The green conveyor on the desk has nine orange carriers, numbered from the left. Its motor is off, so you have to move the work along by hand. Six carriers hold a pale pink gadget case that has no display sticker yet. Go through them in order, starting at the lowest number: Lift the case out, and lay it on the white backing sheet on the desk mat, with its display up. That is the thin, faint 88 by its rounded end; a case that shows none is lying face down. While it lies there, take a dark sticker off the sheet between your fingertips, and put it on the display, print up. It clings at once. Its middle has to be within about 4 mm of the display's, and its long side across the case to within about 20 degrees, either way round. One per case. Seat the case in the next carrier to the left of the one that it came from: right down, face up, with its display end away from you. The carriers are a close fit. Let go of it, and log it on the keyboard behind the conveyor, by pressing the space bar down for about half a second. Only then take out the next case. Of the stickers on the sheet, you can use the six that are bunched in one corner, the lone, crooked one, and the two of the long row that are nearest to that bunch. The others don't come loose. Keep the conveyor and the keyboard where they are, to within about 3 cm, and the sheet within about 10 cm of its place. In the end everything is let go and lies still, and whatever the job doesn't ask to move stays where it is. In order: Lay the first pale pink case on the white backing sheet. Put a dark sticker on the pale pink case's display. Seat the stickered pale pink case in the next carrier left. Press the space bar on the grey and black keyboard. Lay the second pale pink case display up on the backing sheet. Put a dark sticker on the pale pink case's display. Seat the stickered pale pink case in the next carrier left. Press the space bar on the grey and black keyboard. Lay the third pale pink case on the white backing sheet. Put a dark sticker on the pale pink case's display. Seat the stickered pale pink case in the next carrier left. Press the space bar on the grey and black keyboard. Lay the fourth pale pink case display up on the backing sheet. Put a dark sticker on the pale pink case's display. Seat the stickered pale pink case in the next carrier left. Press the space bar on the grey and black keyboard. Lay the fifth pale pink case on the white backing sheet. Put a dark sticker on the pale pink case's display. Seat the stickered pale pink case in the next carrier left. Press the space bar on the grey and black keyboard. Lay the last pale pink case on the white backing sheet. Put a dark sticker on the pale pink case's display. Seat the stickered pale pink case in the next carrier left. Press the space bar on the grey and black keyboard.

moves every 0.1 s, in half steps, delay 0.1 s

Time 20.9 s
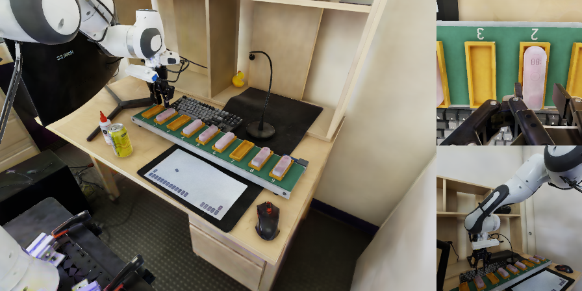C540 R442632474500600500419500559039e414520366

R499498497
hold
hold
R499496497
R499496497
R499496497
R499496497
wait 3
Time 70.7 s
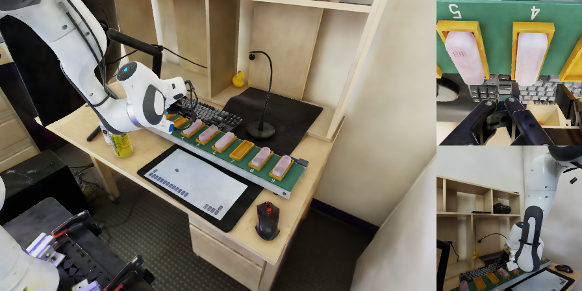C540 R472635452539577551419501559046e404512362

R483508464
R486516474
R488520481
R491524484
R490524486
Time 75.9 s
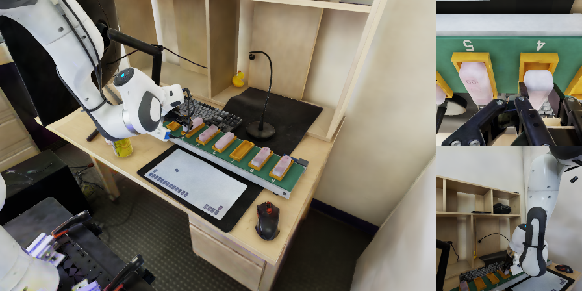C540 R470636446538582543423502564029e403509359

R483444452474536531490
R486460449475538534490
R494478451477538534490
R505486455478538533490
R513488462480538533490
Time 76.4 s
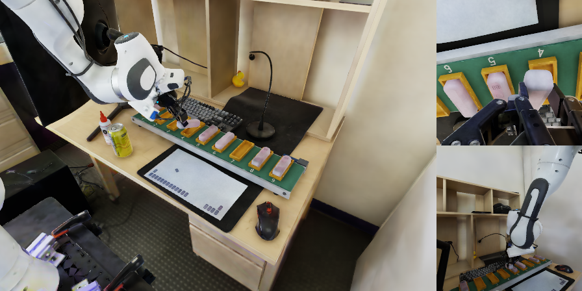C540 R467629435527594520439501579029e404497346

R516490467480536533490
R516490472482536534490
R516490472484536535490
R517492474486536535490
R517492474487536538490
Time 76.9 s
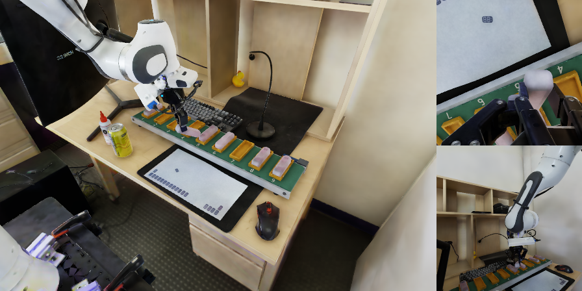C540 R468627425508600502459501591029e408496342

R519494475489536538490
R521498478491536539490
R522504480491536537490
R522512480493536538490
R521518482493536538490
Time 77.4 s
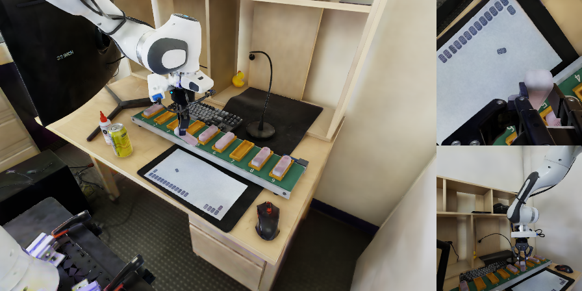C540 R468624416482598497481500598029e413496341

R523520483494536540490
R522522485496536541490
R524524485499536540490
R524526485501536540490
R524528485501536540490
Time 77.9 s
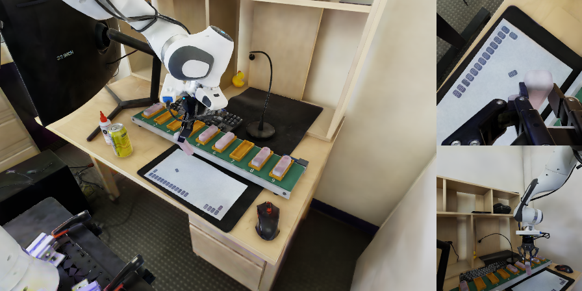C540 R468626409457590502503499600029e420500342

R524530485503538539490
R524532485505538540490
R523534483507538541490
R523536483507536541490
R524536481510536539490
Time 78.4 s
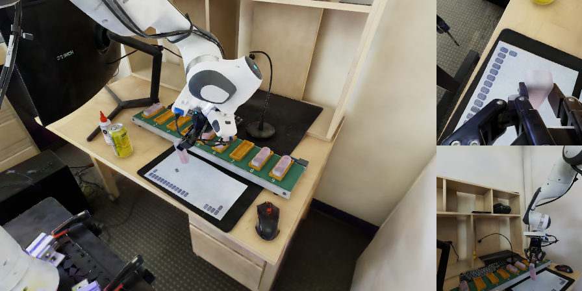C540 R469629403438576518526499596029e429504341

R523536483510536537490
R522530491507526528490
R520528492508524526490
R519526494508522524490
R517526495507522522490
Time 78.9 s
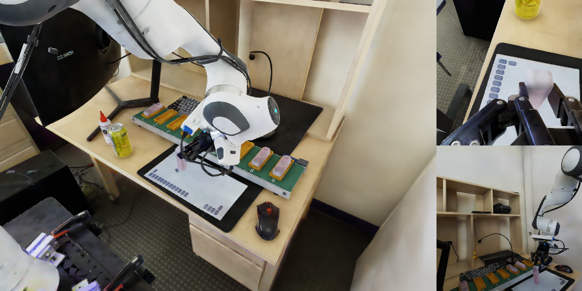C540 R469632398429562534542498591029e437508340

R519526494504518518490
R517524493505518517490
R515524493507518517490
R514524490508518520490
R513526488508520520490
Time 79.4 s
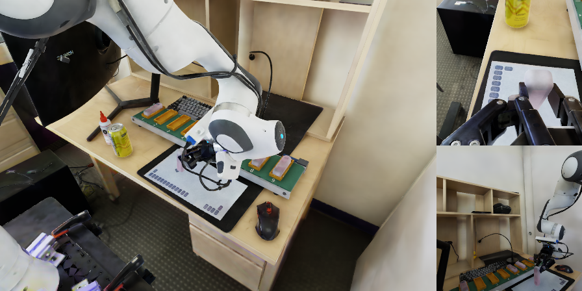C540 R470633397427553544551498586029e441511339

R512524489505516515490
R511522493500510511490
R509518499500506506490
R508514503498504506490
R509514505499504504490
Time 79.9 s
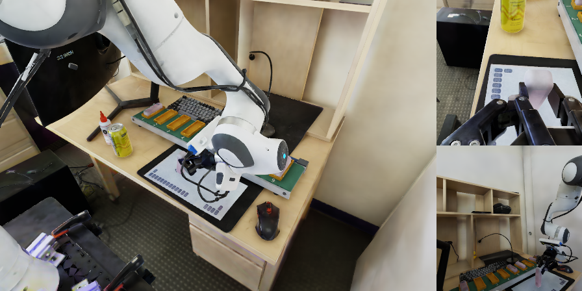C540 R471635395427548549555498584029e444513337

R510514501497504503490
R513514500497504503490
R513512500
R512510502
R509506505
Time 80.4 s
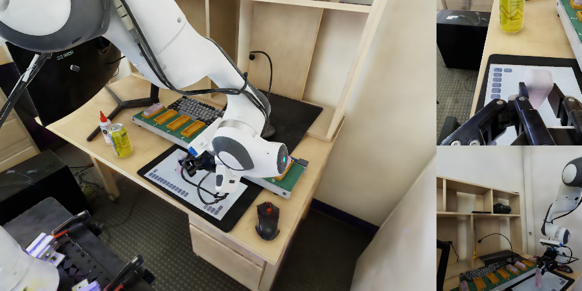C540 R471636395427547550556499583029e445514337

R504502506
R501500504
hold
hold
hold
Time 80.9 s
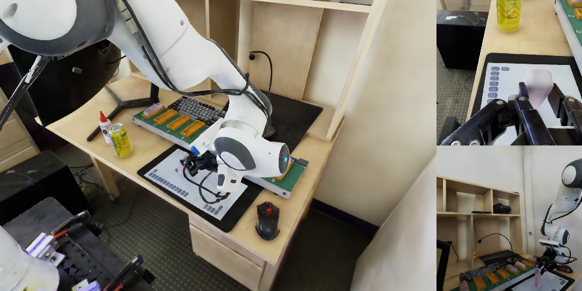C540 R472636396427547550557500582029e446515338

hold
R497508497
R496516499
R494524498
R496530501
R503532497
R515534495
R525532488
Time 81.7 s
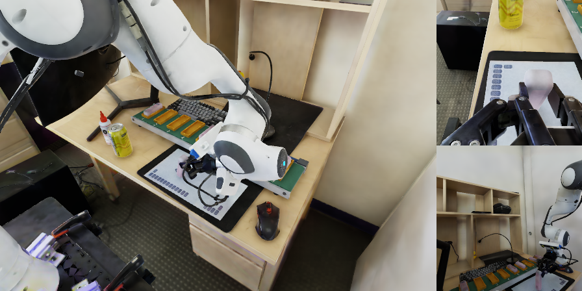C540 R471639395426546549557502582029e447517338

R536534481
R545540473499500491490
R549546468496500488490
R549554464493498485490
R550560460491496482490
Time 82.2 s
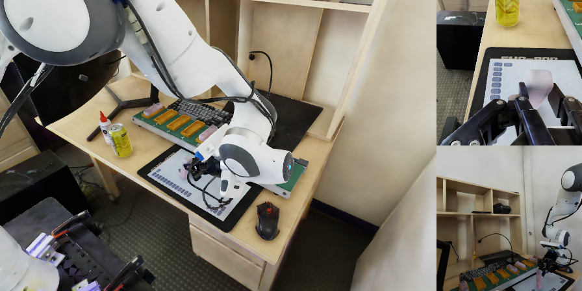C540 R476640394428546551558501581029e449518338

R549570458488496479490
R549576456487494476490
R546584459486494474490
R541586461486492474490
R532582469487492476490
